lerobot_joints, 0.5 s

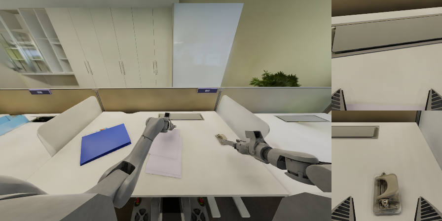R joints -109 -30 36 -137 48 -53 -3, 326 -420 79, 82 0 -57, -1 -100 0, 90. L joints 49 -4 23 -93 -23 61 26, 554 -4 26, 75 -15 -65, -20 -98 0, 117. Base. Camera -123 26 582, 87 0 -50, 0 -100 0
{"right_j1.pos": -109.1, "right_j2.pos": -30.3, "right_j3.pos": 36.2, "right_j4.pos": -137.4, "right_j5.pos": 48.0, "right_j6.pos": -52.8, "right_j7.pos": -2.9, "right_grip.pos": 75, "left_j1.pos": 49.3, "left_j2.pos": -3.6, "left_j3.pos": 22.6, "left_j4.pos": -92.6, "left_j5.pos": -22.9, "left_j6.pos": 61.5, "left_j7.pos": 25.8, "left_grip.pos": 98, "forward.pos": 0.0, "left.pos": 0.0, "turn_left.pos": 0.0}

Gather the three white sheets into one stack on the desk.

{"right_j1.pos": -109.1, "right_j2.pos": -30.3, "right_j3.pos": 36.2, "right_j4.pos": -137.4, "right_j5.pos": 48.0, "right_j6.pos": -52.8, "right_j7.pos": -2.9, "right_grip.pos": 75, "left_j1.pos": 47.2, "left_j2.pos": -3.1, "left_j3.pos": 23.0, "left_j4.pos": -88.0, "left_j5.pos": -22.9, "left_j6.pos": 58.7, "left_j7.pos": 23.8, "left_grip.pos": 99, "forward.pos": -0.1, "left.pos": -0.1, "turn_left.pos": 0.0}
